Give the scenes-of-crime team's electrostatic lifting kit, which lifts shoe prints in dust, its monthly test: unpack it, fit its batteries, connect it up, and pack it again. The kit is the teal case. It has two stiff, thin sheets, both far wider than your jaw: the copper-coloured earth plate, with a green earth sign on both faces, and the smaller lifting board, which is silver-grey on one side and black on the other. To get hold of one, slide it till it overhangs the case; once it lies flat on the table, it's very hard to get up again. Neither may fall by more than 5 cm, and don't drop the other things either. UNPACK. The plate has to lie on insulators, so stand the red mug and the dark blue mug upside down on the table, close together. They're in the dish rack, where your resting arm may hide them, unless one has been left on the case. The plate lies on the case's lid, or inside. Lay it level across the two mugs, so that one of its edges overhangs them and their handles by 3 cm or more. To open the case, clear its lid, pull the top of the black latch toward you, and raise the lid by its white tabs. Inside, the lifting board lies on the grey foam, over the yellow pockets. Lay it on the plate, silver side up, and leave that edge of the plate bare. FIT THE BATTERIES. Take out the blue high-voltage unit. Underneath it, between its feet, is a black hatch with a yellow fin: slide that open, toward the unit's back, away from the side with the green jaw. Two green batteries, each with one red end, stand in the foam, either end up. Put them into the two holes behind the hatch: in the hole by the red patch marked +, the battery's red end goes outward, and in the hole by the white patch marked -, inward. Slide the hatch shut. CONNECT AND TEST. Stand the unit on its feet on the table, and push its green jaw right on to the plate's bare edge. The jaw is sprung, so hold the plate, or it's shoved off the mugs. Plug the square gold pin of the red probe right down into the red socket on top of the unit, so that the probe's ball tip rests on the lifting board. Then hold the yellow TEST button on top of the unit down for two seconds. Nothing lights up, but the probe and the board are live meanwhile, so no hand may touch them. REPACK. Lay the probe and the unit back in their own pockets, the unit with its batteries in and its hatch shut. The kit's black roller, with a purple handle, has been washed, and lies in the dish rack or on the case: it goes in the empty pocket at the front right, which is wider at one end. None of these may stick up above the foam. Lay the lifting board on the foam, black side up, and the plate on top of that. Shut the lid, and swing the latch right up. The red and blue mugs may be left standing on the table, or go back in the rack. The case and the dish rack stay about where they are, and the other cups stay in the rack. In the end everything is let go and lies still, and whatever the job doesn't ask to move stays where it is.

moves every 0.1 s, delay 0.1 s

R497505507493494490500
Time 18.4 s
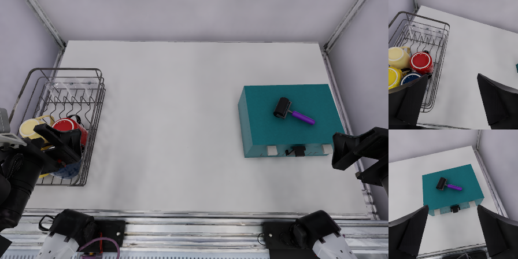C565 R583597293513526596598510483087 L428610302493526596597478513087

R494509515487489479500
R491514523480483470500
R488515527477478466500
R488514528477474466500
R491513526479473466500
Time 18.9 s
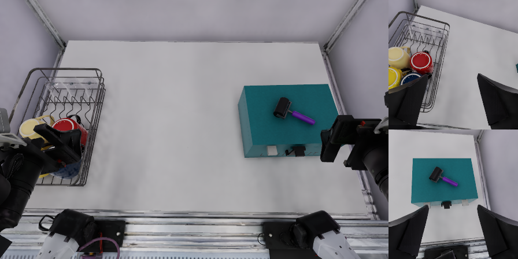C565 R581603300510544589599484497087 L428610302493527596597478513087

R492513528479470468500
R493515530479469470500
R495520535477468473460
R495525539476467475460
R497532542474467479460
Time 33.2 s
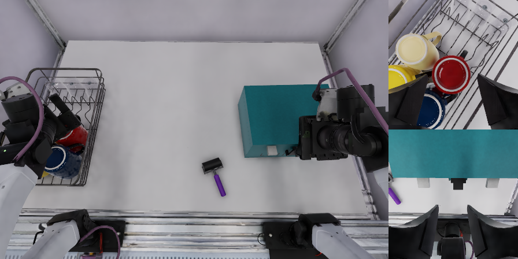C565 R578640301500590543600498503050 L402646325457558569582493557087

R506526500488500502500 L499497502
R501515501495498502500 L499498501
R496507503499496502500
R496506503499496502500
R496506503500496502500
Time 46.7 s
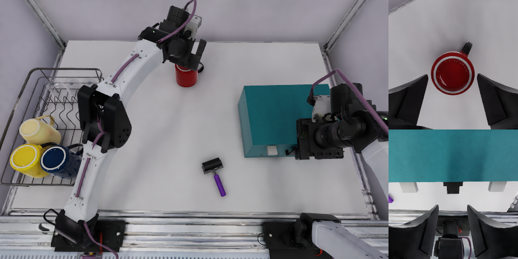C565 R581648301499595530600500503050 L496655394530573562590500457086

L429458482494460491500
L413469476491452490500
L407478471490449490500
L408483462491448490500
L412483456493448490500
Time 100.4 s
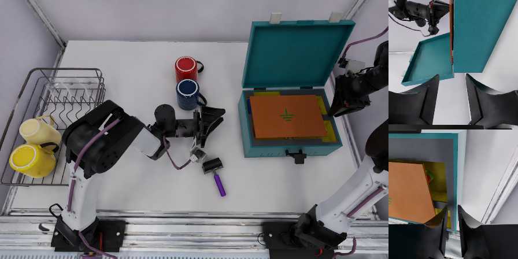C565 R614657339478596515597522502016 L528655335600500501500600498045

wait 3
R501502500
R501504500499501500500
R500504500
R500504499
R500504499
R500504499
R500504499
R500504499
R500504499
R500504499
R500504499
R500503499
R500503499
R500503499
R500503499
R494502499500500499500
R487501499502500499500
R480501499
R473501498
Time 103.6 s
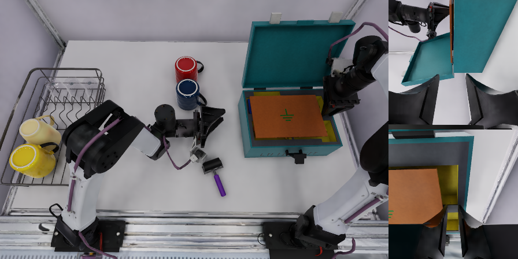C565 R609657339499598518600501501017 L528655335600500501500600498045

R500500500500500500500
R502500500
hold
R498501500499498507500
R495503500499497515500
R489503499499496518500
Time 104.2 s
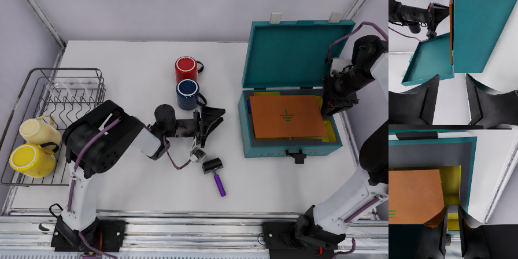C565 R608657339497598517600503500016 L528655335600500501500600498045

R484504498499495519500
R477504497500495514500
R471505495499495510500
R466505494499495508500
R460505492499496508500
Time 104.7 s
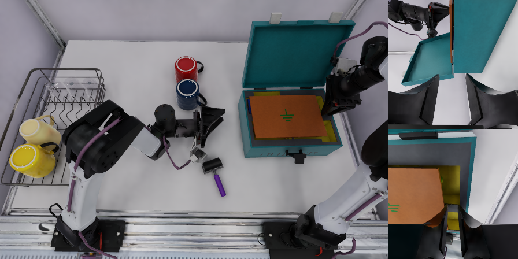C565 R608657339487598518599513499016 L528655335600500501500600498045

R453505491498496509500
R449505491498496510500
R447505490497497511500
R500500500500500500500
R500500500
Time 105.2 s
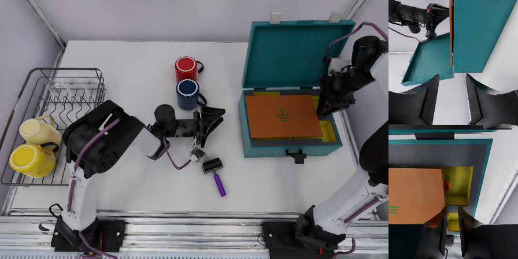C565 R604657340491598519600509502017 L528655335600500501500600498045

hold
R497500500
R497500500
R497500500
R493502499499498508500
R489504499497497515500
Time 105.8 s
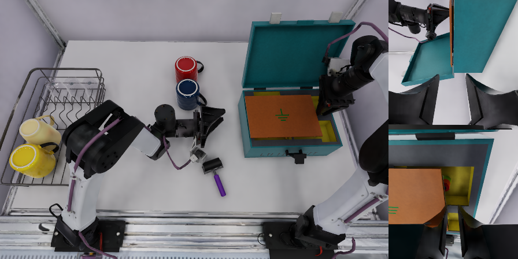C565 R604657340491598519600509501017 L528655335600500501500600498045

R481504498498497514500
R473504497498497511500
R469504497499497507500
R462504496499497506500
R455504495499497506500
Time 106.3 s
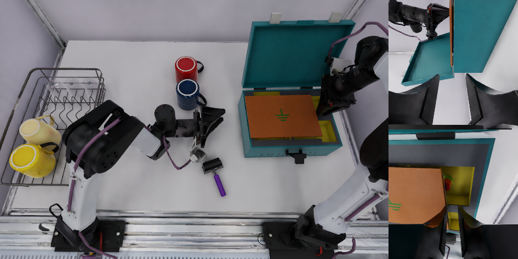C565 R604657340485597517599515501016 L528655335600500501500600498045

R450504494499497507500
R500500500500500500500
R500500500
R507500501
R504500501
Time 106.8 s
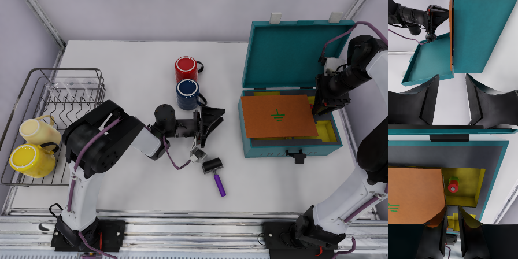C565 R601657340487598517599513502016 L528655335600500501500600498045

R504500501
R504500501
R504500501
R504500501
R504500501
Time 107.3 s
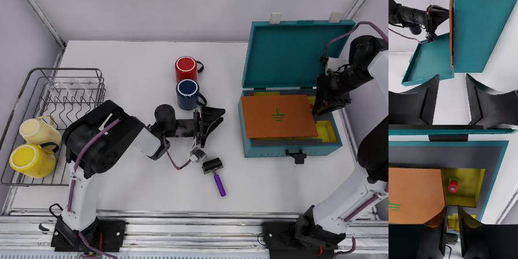C565 R601657340485597517599515501016 L528655335600500501500600498045

R504500501
R503500501
R503500501
R497502500500499503500
R491505500499499508500
R484505499499499507500
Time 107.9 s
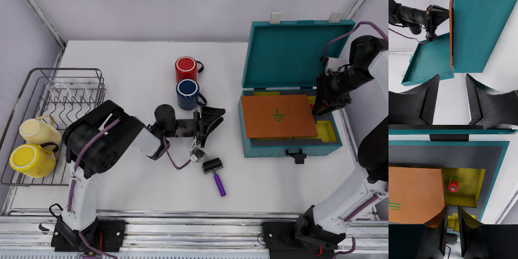C565 R601657340484597517599516502016 L528655335600500501500600498045

R477505498499499506500
R471505497499499504500
R466505495499500504500
R460505494499499504500
R456505494498500506500
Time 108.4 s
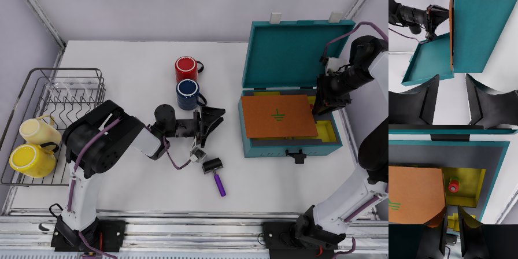C565 R600657340485597518599515503016 L528655335600500501500600498045

R455505493497501508500
R458504492496501510500
R458504492496501511500
R457504491496501512500
R455504490496501512500
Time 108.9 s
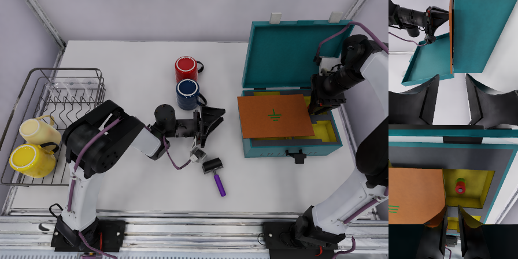C565 R598657340489598519599510504016 L528655335600500501500600498045

R454504490496501512500
R453504489496501513500
R457504488496501513500
R468500488496502510500
R478496487496503508500
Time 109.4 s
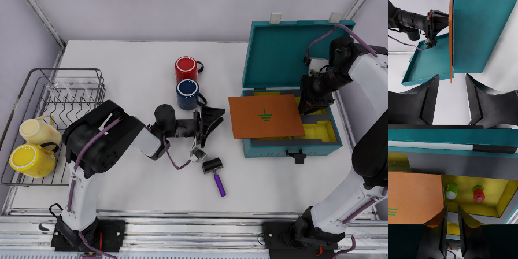C565 R590659342485597520599514506016 L528655335600500501500600498045

R481494487496503507500
R481494487496502507500
R482494487496502506500
R483494487496502506500
R485494487496501505500
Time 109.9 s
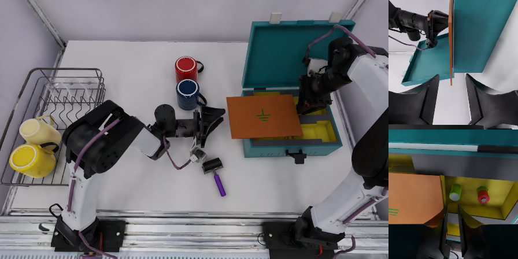C565 R588659342482596520598517504016 L528655335600500501500600498045

R489494487496501503500
R492494487496501503500
R492494487496501503500
R492494488496501503500
R492494488496501503500
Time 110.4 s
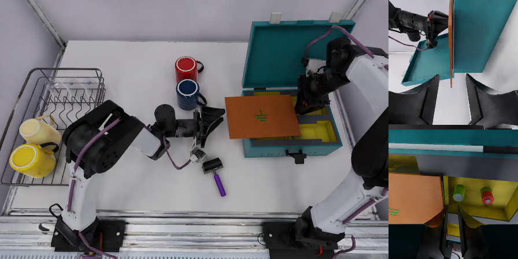C565 R587659342482596520598518504016 L528655335600500501500600498045

R492494488496500503500
R492494488496501503500
R492494488496501503500
R492494488496501503500
R492494488496500503500
R492494488496500503500
R500491493496500503500 L505498500500501500500
R507488497496501503500 L510496500500503500500
R515479499496500503500 L517496500
R521475500496500502500 L520499500
R525479503 L518506499498501502500
R530485511502499497500 L511511500497501503500
R531488516505498495500 L504513502496499503500
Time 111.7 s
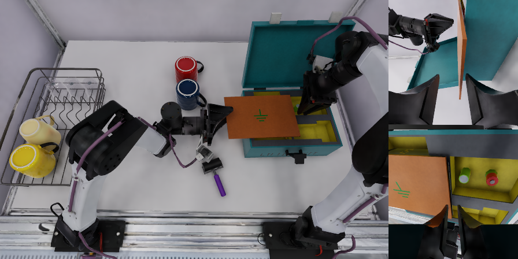C565 R587651337475596512597526499016 L534651335600498497502600501045

R530490518507497494500 L500511504497499503500
R529492520508496494500 L500509504497499502500
R529494521509496493500 L500509503497499502500
R529495522509496493500 L500509504497499502500
R530496522509496493500 L499507503498499502500
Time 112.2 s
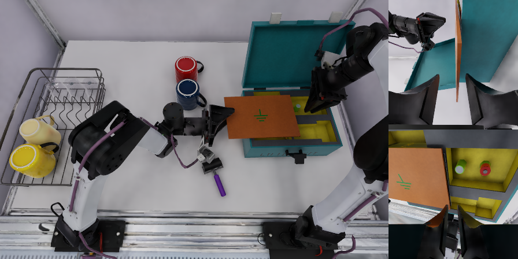C565 R589646336473596510596527498016 L535653335600499497501600500045

R530495523509496493500 L499504503
R529497523509497493500 L499502502
R527500522509497493500
R525502522509497492500
R524503522509496492500
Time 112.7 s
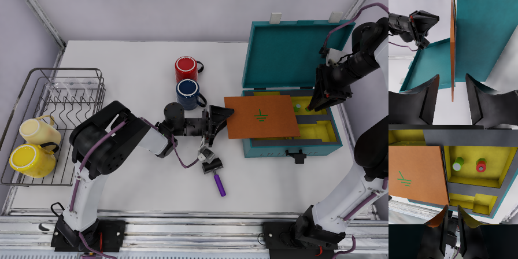C565 R591644336473596510596528498016 L535655335600500498500600498045

R525503523509497492500
R525503523510497492500
R523503522509497492500
R518503517507498493500
R512501514506498495500
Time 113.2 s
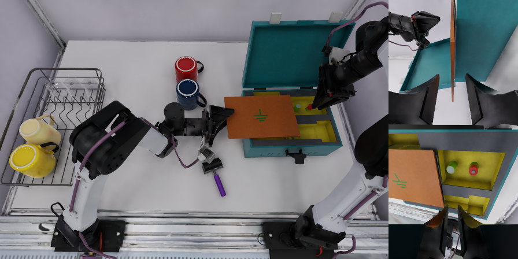C565 R595644339475596512597525501016 L535655335600500498500600498045

R506501510504499497500
R503500505
R501500502
hold
hold
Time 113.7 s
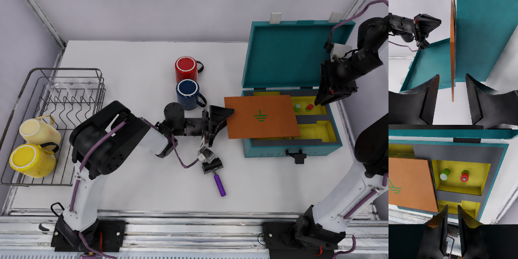C565 R597645342479596516598521504016 L535655335600500498500600498045

hold
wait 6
L500499500500500500460
L500499500500500500460
L500499500500500500469
hold
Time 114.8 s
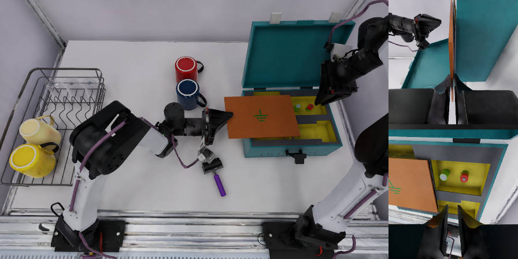C565 R598645342479596516598521504016 L535654335600500498500600499004

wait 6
L500489500501500499497
L500478500503500497497
L500467500505500496497
L500456500507500494497
L491440496508493492497
L482427493509485491497
L469418489509477489497
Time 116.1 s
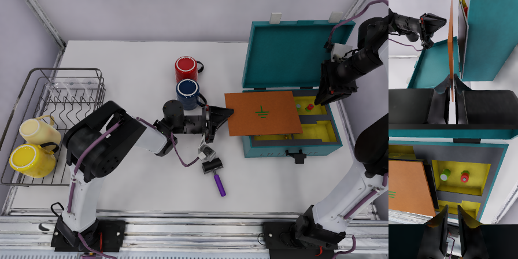C565 R597645342479596516598521503016 L534648335600498501501600501004

L463414487509472487497
L456417489508468484497
L449421493507464482497
L442429498504461481497
L437433501503459479497
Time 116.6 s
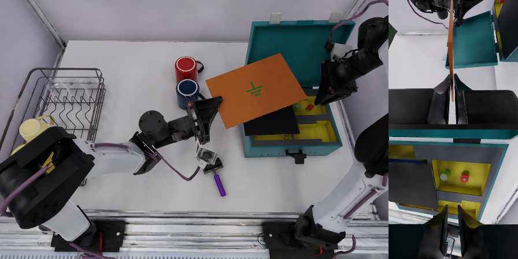C565 R597645342479596516598521503016 L521620329594484531512599512004

L436446506500458479497
L435460510496457479497
L440482517492457482497
L442497520490456484497
L449514525488456488497
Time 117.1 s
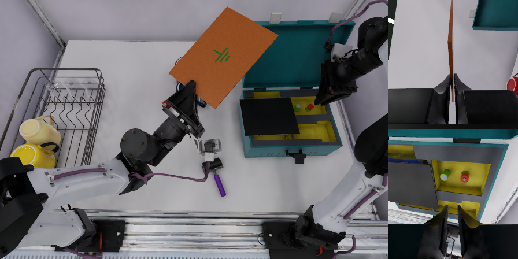C565 R597645342479596516598521503016 L504605331566470569524595519004

L456526528487455491497
L469538532487456494497
L476543532488457496497
L484545529490460496497
L488547526492463497497
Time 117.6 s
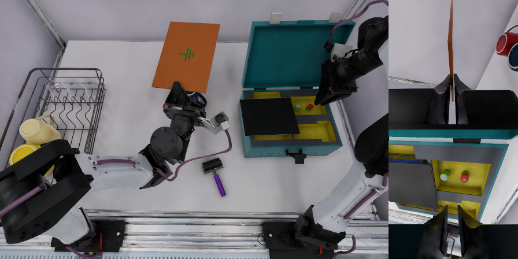C565 R597645342479596516598521503016 L494622344521486597515598511004

L504543526496474497497
L517540527499484497497
L514522517501492496497
L506504508503496495497
L499503500502498497497
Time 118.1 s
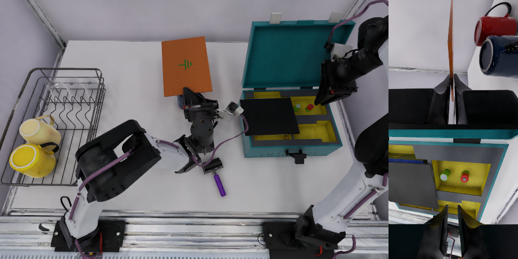C565 R597645342479596516598521503016 L499642354496495600508600505004

L498512500501498499497
L499525500499499502497
L499536500497499505497
L499524500498500503497
L499508500
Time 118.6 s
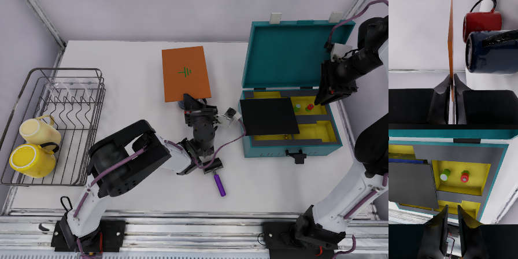C565 R597645342479596516598521503016 L498652354495499600502600501004

L499495500502500497497
L500493499503500497497
L500493499503500497497
L499493499503500497497
L499493500502500497497
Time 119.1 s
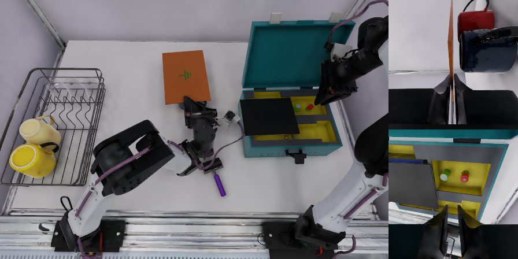C565 R597645342479596516598521503016 L498654354495499600501600501004

L499495500
L500496500
L500496499
L500497499
L500497500
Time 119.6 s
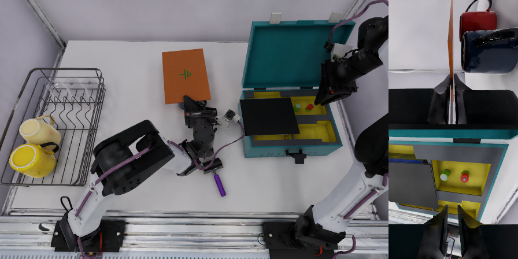C565 R597645342479596516598521503016 L498653354495498600503600502004

L499497500
L499498500
L500498500
L500498500
L500498500
L500498499
L499498499
L499498500
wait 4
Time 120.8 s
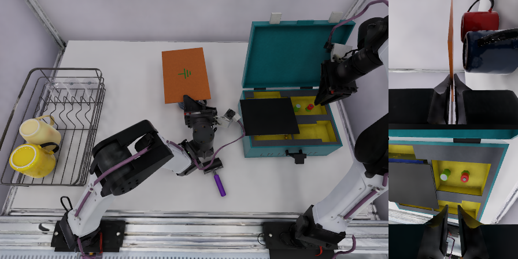C565 R597645342479596516598521503016 L498652354495498600503600502004

L499506500499501501497
L498509500499501502497
L497512500499502502497
L499510500
L499511501499502502497
L499512502499503502497
L498514502499503502497
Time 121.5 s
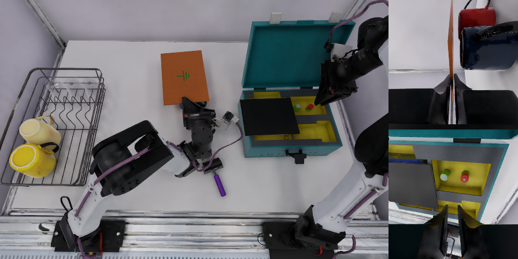C565 R597645342479596516598521503016 L497654353495499600501600501004

L498516502499504502497
L499513503499503502497
L501512503499503501497
L502511502
L502511502
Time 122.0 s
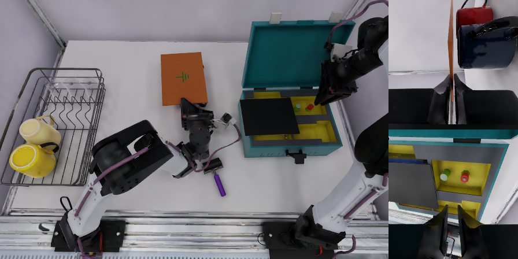C565 R597645342479596516598521503016 L496655353497500600500600500004

L501511502
L501511502
L501510502
L500510501
L500509500
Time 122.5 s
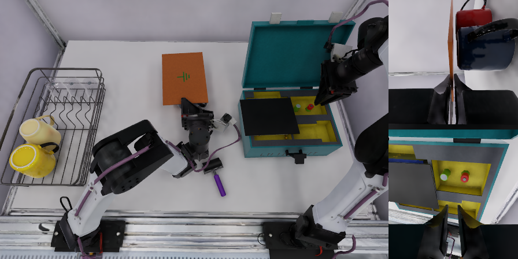C565 R597645342479596516598521503016 L496656354498500600500600500004

L500505500
L500502500
hold
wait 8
L500502500500500501533
L500502500500500501533
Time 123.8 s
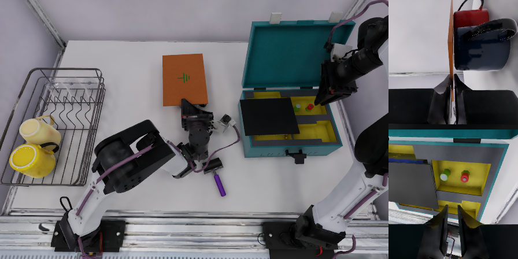C565 R597645342479596516598521503016 L496657354499500600500600500006

L500501500500500501528
hold
hold
hold
hold
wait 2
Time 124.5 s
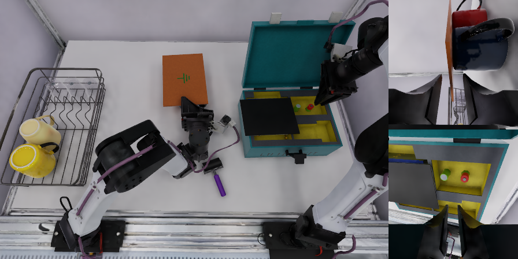C565 R597645342479596516598521503016 L496658354499500600499600500036

hold
hold
R493493505507501498500 L501499487
R486486510514502497500 L501499475
R475490508516502497500 L503495465501501499500
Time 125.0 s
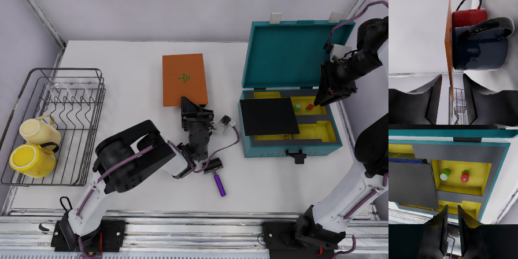C565 R597646341478596515598522502016 L496658353499501600498600499036

R468489508518501497500 L507488461502503497500
R469498504512500498500 L522465478506513492500
R475510501506500499500 L533444497509522487500
R488509504503501499500 L544431509511530485500
R495504506504501499500 L552430511512537486500
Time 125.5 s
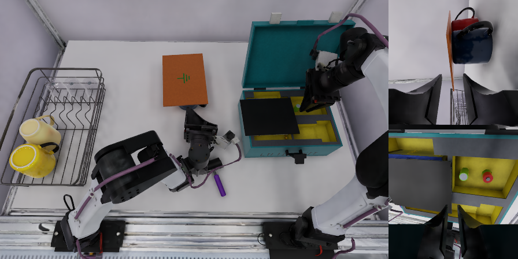C565 R586649338478595521598521505016 L502656344513500599498600500036

R499494510506501498500 L555438506512541490500
R500493510506501498500 L558444500512544493500
R499493508505500498500 L558447492512545494500
R499493507505500498500 L557446486513546495500
R499493506504500498500 L553449479513546497508
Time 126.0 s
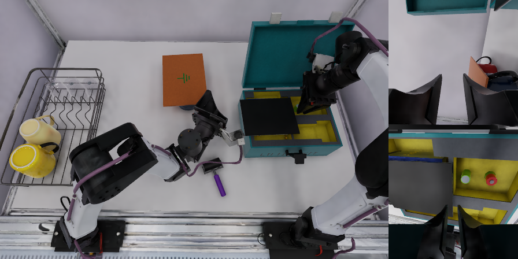C565 R586651338479595522598521504016 L519641348555488583509599508036

R500494505504500499500 L549452475513546498508
R501494503503500499500 L542461469512546500506
R501496502 L535467466511546501500
R501498501 L524484463508546504500
L516497462506546506500
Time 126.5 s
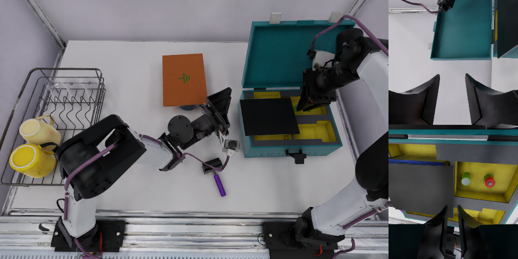C565 R585649340480595525598520505016 L532634342588484544512598512044

L505516468501540508500
L497534473496534510500
L494547482492525510500
L493558488488517511500
L493558494487511510500
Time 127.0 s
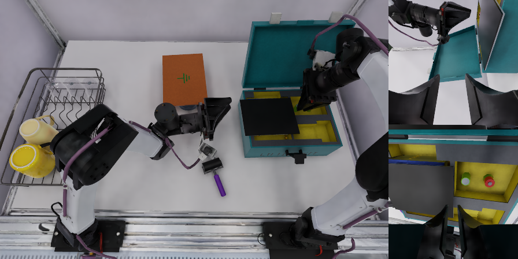C565 R585649340480595525598520505016 L531641336599491508508599510044

L493551497488506509500
L496533498491504506500
L498520498493502504500
L500510497495502502500
L501507497496501501500
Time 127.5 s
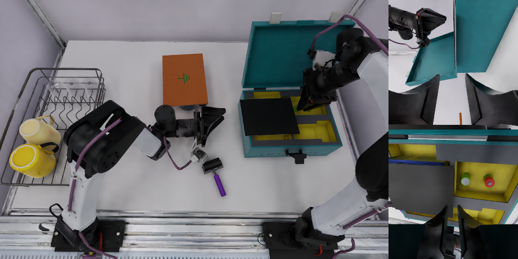C565 R585649340480595525598520505016 L528654335600499502501600502044

L501507498496501501500
L501507498496501501500
L501506498496500501500
L500504499
L500503499
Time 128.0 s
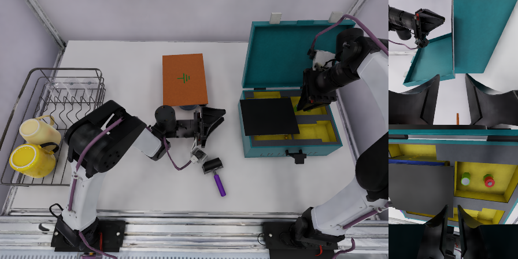C565 R585649340480595525598520505016 L529655335600499501501600499044

L500503499
L500502499
L500502500
hold
hold
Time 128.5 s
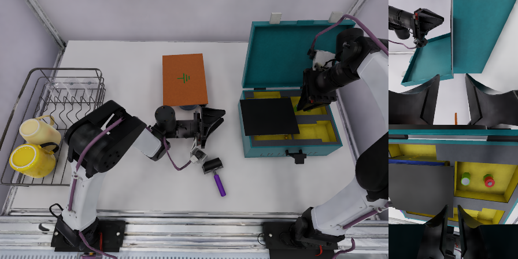C565 R585649340480595525598520505016 L528656335600500501500600498044

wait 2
R497508495497501501500
R495515491495501501500
R494518490494501501500
R494517490494501501500
R495513493496501501500
R496514496496501500500
R497517495495501500500
